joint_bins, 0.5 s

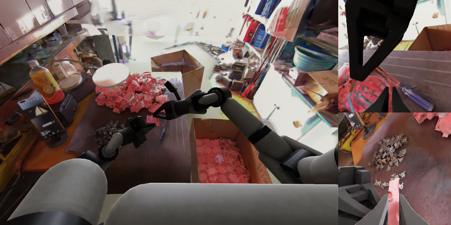R joints -17 20 -31 -107 50 58 -25, 477 108 484, 5 90 -42, 70 -33 -64, 11. L joints 33 54 7 -133 9 -13 -32, 439 120 460, 60 -77 -20, -77 -49 -42, 4. Torso joints 456. Base. Camera 62 57 928, 69 0 -72, 1 -100 1

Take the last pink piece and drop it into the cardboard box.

128 127 127 127 128 129 129 0 133 131 136 125 131 128 128 42 128 128 128 128
